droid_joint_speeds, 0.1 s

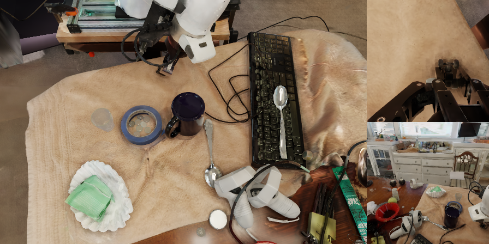R joints -17 10 40 -159 -44 144 -14, 283 92 24, -9 -35 -93, -97 24 0, 25. Camera 777 145 641, -45 0 -89, 0 100 1

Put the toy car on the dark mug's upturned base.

[-0.04, -0.19, 0.09, -0.06, 0.23, 0.00, -0.19, 1.00]
